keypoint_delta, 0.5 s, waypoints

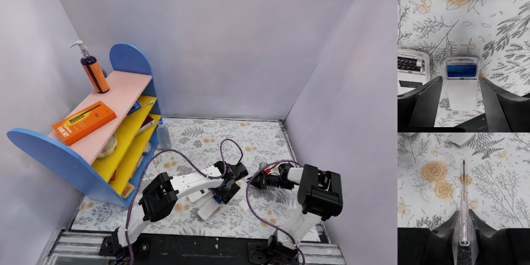R 275 839 376, -89 31 32, 34 0 94, 12. L 109 815 285, 13 98 12, 69 -1 -73, 53. Camera 859, 1 77 64, 100 -1 0

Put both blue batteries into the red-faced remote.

R500500500504501510496501488 L503500500499501507505499501
